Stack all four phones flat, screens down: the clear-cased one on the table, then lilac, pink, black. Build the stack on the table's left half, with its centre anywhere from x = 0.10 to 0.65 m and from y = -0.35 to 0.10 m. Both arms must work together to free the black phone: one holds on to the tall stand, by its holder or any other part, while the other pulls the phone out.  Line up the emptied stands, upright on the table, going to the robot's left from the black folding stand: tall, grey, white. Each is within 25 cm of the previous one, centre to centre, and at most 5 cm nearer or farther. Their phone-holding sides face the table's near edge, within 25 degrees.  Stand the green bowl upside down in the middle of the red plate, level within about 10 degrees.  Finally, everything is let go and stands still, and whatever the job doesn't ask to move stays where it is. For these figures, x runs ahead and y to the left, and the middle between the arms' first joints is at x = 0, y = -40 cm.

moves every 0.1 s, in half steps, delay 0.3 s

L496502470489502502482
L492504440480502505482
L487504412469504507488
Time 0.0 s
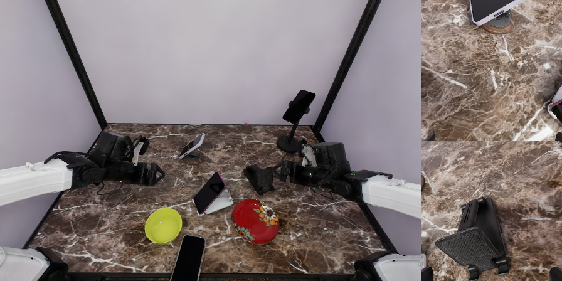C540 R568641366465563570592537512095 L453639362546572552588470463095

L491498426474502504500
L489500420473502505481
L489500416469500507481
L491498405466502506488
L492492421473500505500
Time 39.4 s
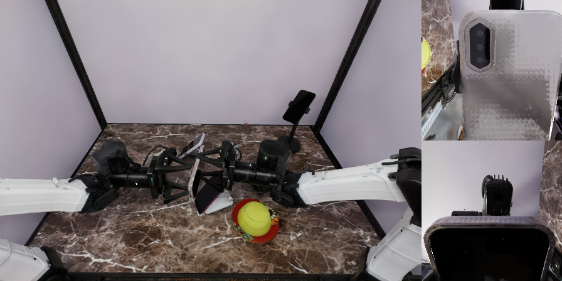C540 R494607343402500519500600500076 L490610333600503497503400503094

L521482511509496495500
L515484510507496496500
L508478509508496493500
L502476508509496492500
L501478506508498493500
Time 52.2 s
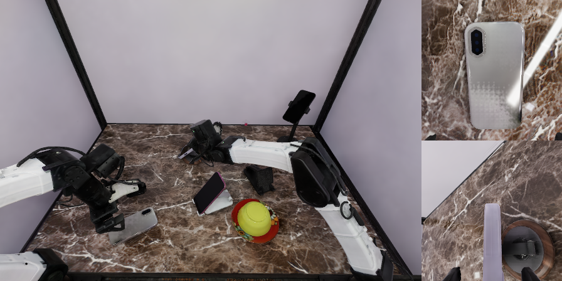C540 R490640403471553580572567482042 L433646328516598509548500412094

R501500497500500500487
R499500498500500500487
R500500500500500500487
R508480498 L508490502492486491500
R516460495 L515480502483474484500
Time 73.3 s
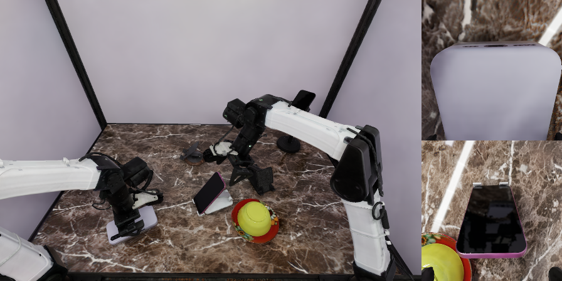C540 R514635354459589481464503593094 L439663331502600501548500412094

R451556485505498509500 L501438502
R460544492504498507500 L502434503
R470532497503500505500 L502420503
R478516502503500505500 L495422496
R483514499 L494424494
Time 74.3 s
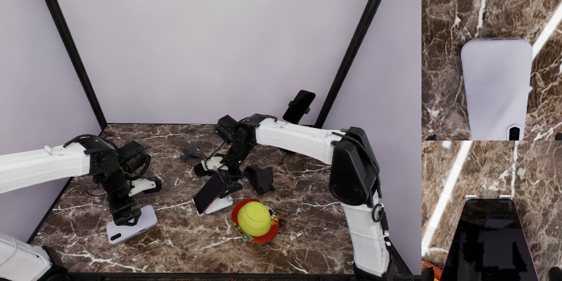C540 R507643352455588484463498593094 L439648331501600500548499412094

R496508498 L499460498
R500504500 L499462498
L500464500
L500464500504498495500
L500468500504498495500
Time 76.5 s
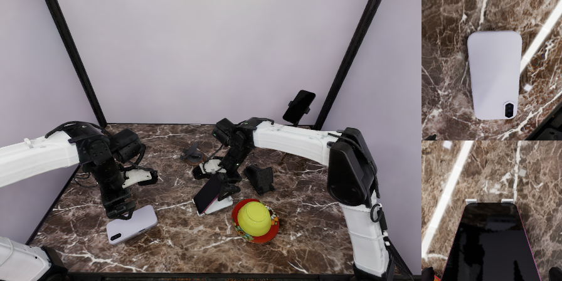C540 R505645351455588483463499593079 L439637331502600501548500412094

R500498500500500500460
R500498500500500500460
R507484503 L527494507510498494500
R510470505 L556484515521498488500
R513460506 L572480522527498483500
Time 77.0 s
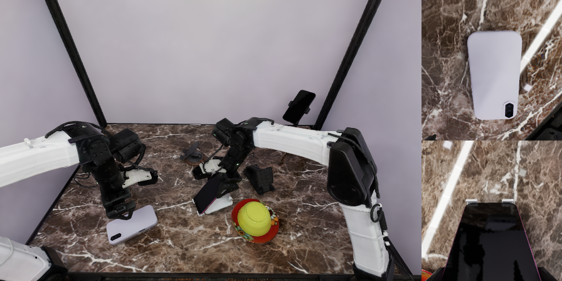C540 R505645351455588483463499593072 L439637331502600501548500412094

R508442505499502503490 L584466531533494478500
R503428505 L590454541540492473500
R499424505501504506490 L591448543539492472500
R499416498494512506490 L601436544544492469500
R500414488487522506490 L607424545549492466500
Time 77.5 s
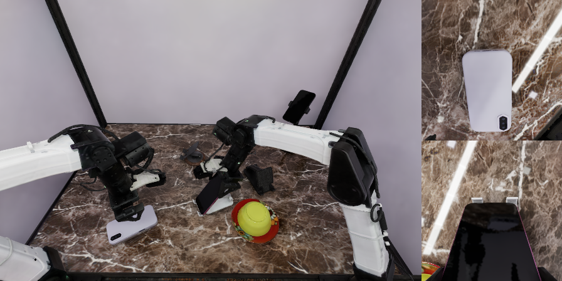C540 R507642350457588481463502593072 L449635331507599511547506412094

R504418484481530507490 L609418544551492465500
R507424481476536507490 L604416545551492465500
R507428484480532510490 L582428544544490469500
R508424486480536510490 L581426542546490468500
R510424485476540510490 L584424538548492467500
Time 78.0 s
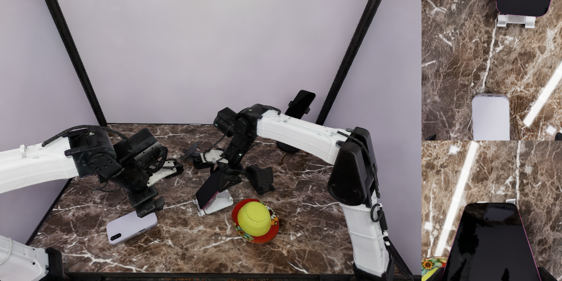C540 R507634349456587479473510596072 L465626334522592533547520414094

R508436486480532510490 L572432534541494471500
R510442485476534507490 L574428530543492467500
R509446483471538506490 L578424528547492465500
R507444481466542506490 L566436523540492469500
R509442483464546506490 L547452520528492474500
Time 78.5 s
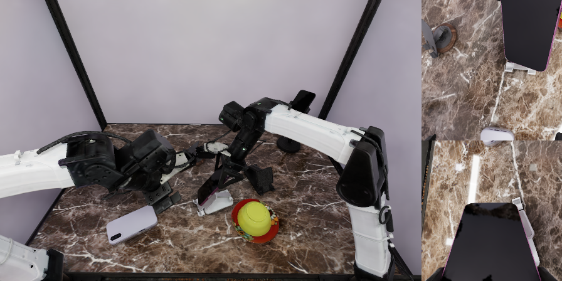C540 R509627347451584478492521597072 L476618337532580551550532420094

R509440483464546506490 L523472523517490482500
R505440485463546504490 L512482521512492488500
R503444486463546504490 L510488517508492490500
R502448487460546503490 L509492515506494491500
R501448490462546502490 L509494511505496492500
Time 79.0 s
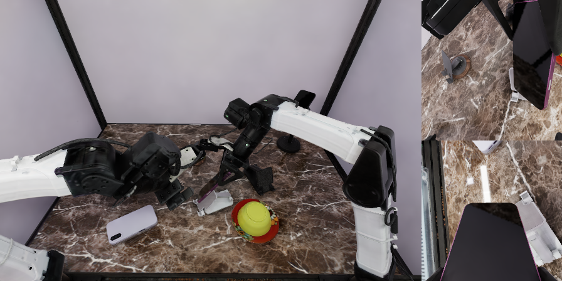C540 R510623345447581474518540590072 L483611337539568562554538425094

R501446490460546503490 L507496508504498495500
R499448491462544502490 L505498504
R498448492460544503490
R497450495460544503490
R495450499460544503490
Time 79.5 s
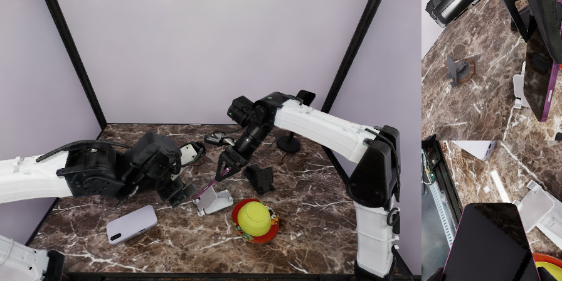C540 R510620344443577470544559568072 L485609339540564565557538427094

R493452500461542500490 L499504498
R491454501461542500490 L499504498
R489456504461542500490 L499504498
R486456508462542502490
R482460513462542502490
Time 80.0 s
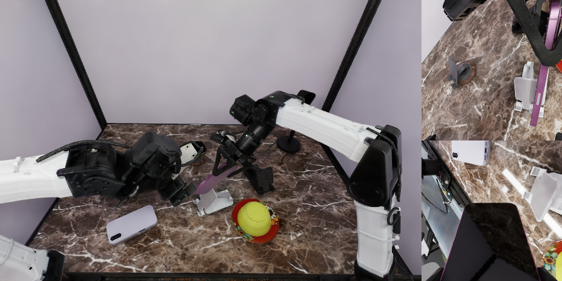C540 R510618343440573467562569538072 L485609339540564565557538427094

R480462517462542502490
R475466520462540502490
R471470525462540502490
R468476529462540502490
R466482532462540502490
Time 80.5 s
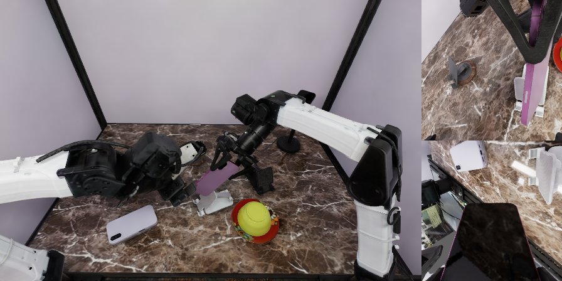C540 R509617344437569466572569507072 L485609339540564565557538427094

R466484532461540500490
R464486533461540500490
R462486534462540502490
R461486535462540502490
R461488535463538504490
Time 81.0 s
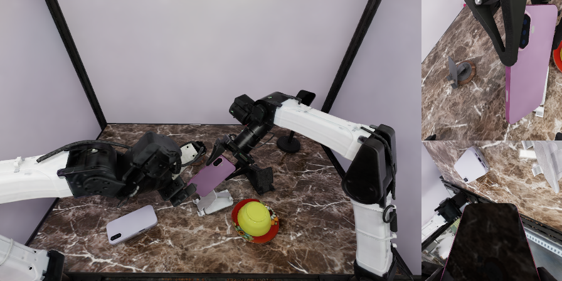C540 R506618346433565465574561472072 L485609339540564565557538427094

R462492534464534503490
R466494532470528504490
R470494528475524506490
R472490526479520508490
R472486524482520509490
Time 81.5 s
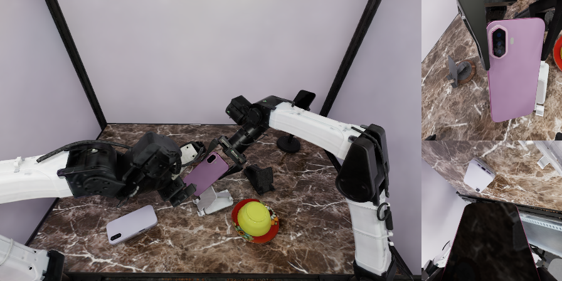C540 R501620350429561466567546442072 L485610339540564565557538427094

R474492523481518507490
R476498519483514506490
R482498516487510506490
R486496511492506507490
R487490510498502508490
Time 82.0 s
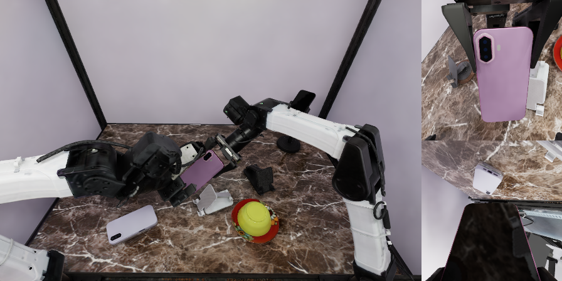C540 R499620352426559468561539431072 L485610339540564565557538427094

R489488509501500509490
R491488508501500509490
R491490508501500509490
R492492507501500506490
R496496505
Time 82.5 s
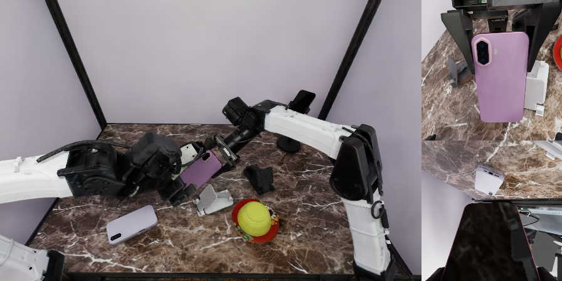C540 R498620353425558467559536428072 L485610339540564565557538427094

R499500503
hold
hold
hold
hold
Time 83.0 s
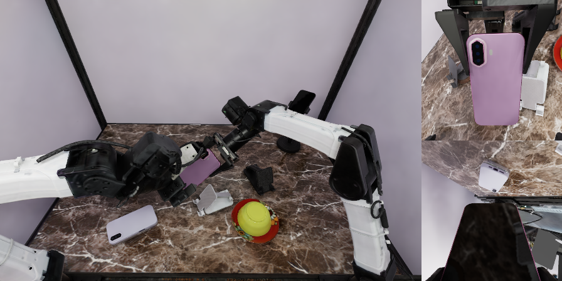C540 R497620354423555467558538428072 L485610339540564565557538427094

L514520520
L525538538
L530544545
L533538550
L533522543504502491500
L534510540504502488500
L528506535504502491500
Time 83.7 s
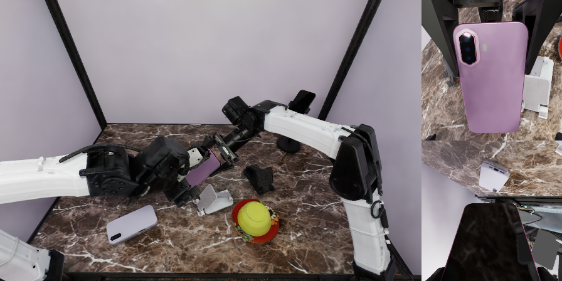C540 R497620354423555468558538428072 L487619344536568564556539427094

L526504531505502492500
L522502529505502492500
L520498525505502492500
L517498525505502492500
L514498524503500493500
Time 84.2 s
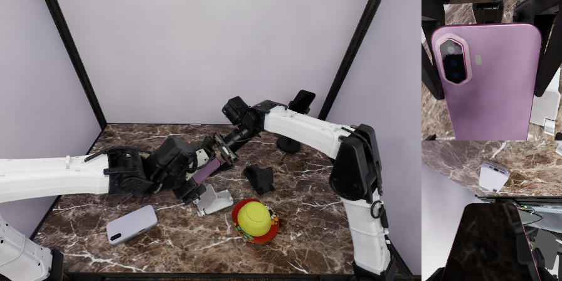C540 R497620354423555468558538428072 L491623349538567564556538427094

L513500522503500493500
L513502522504500495500
L511496519504500495500
L509492515504502495500
L506488513504500495500
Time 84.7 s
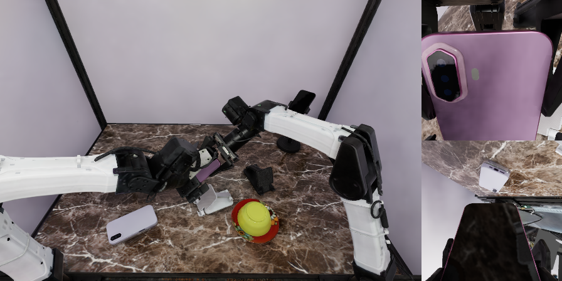C540 R497620354423555468558538428072 L492626351538567564556538427094

L506486513503500493500
L504488511503500493500
L504488511503500493500
L505488509504500495500
L503492505
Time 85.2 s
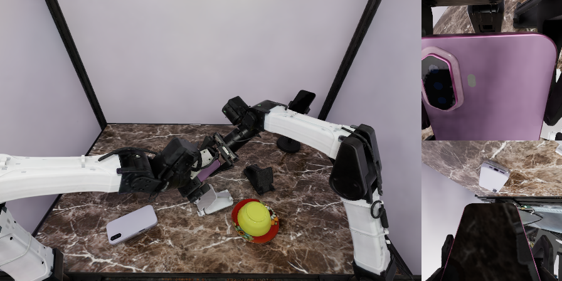C540 R497620354423555468558538428072 L493626352539566564557538427094

L503494501502500499460
L500496500502500499460
L500498500500500500460
L501500497500500500460
L501500497500500500460
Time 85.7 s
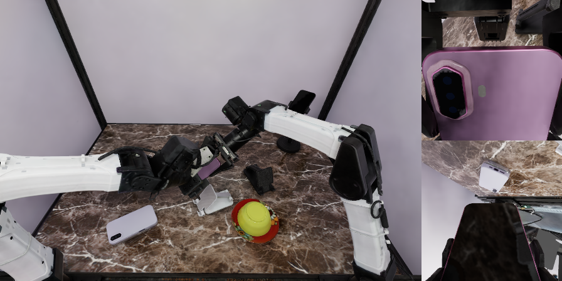C540 R497620354423555467558538428072 L493625353540565565557538427071

L501500497500500500460
hold
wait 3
R499498503501500502524
R499498503501500502524
R499500503501500502522
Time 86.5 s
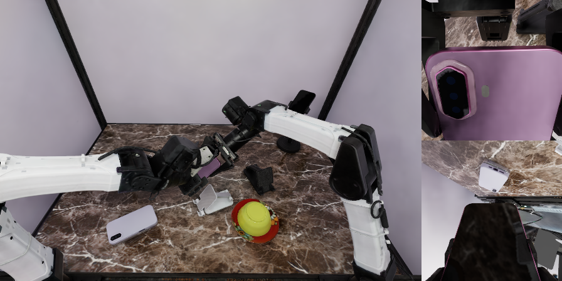C540 R497620354423555467558538428072 L493625353540565565557538427071

R501498502 L501496502
R501500502 L501494502
R500500500 L502494503
L501494502
L501494502
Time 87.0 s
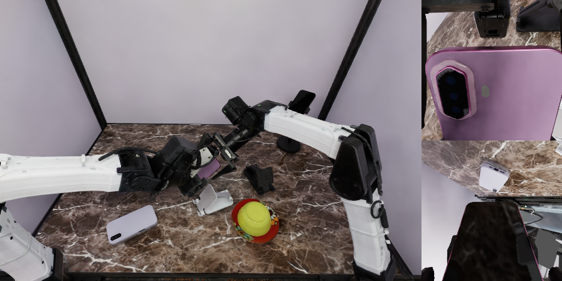C540 R496620354423555468558538428094 L493626353539565565557538427071

R525486511502500499500 L484500489492502502490
R547470523505500497500 L464508475485502507490
R559460528508500498500 L455512469481502507490
R552458532517498497484 L436520464476500510490
R539474526525496494484 L423532462470500511490
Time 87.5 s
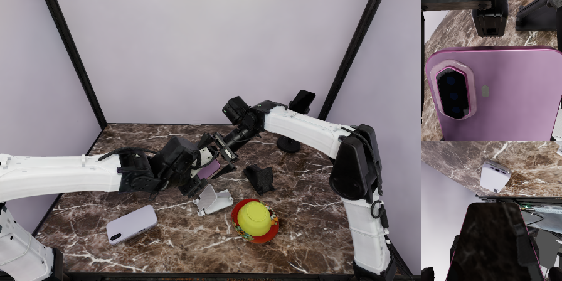C540 R498620355423556468557538428094 L492627352538568563555538426071

R526484517525496492490 L425540466471500513490
R514500520531498486482 L419544467467498515490
R509504527538500482482 L419542463465498516490
R506502529541502482489 L423536465467500515490
R501502532545502482482 L416536462466500518490
